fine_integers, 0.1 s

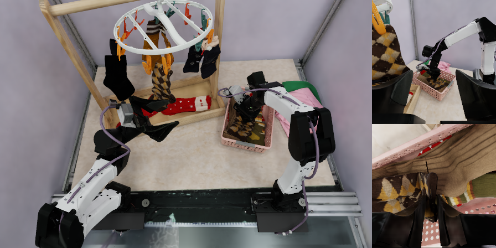R 353 -210 72, 21 30 -93, 81 -59 0, 23. L 217 96 354, 36 -85 39, -92 -39 2, 84. Camera -158 16 955, 48 4 -88, 0 -100 -4
35297,-21031,7190,-26095,-13332,-4835,2276,21674,9594,35384,11359,-7337,16982,8439

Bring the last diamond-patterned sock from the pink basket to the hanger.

35297,-21019,7194,-26086,-13335,-4838,2178,21669,9591,35391,11356,-7340,16982,8476
